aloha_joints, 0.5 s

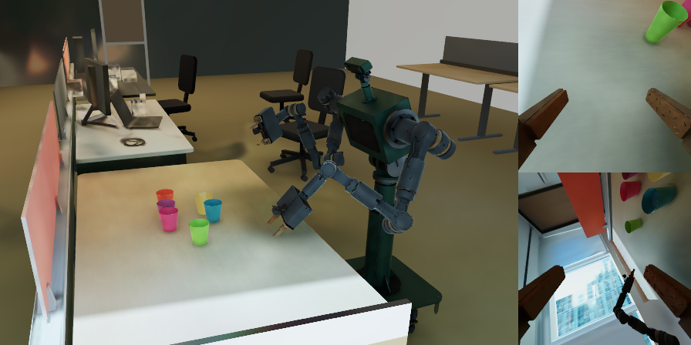R joints 156 -132 77 108 -8 -83 -89, 625 -90 329, 79 58 -20, -34 14 -93, 72. L joints -146 -69 120 -106 -23 83 -32, 737 387 130, 63 -18 -75, -13 -98 13, 72. Base. Head 0 31. Camera 1314 1769 882, -33 -88 -34, -94 35 0
[-2.546, -1.207, 2.102, -1.850, -0.397, 1.454, -0.559, 1.00, 2.721, -2.310, 1.341, 1.884, -0.135, -1.442, -1.547, 1.00, 0.000, 0.000, 0.000, 0.000, 0.538]

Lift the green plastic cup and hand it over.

[-2.546, -1.207, 2.102, -1.850, -0.397, 1.454, -0.559, 1.00, 2.720, -2.310, 1.341, 1.884, -0.134, -1.442, -1.547, 1.00, 0.018, -0.016, 0.000, 0.000, 0.537]
